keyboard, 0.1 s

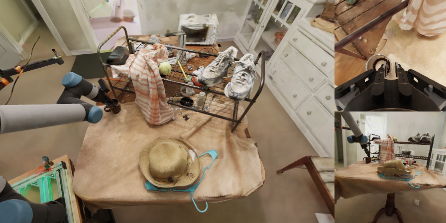R -338 736 593, 37 90 23, 54 -1 -84, 21. Camera 849, -1 81 59, 100 1 0

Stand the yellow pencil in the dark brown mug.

-
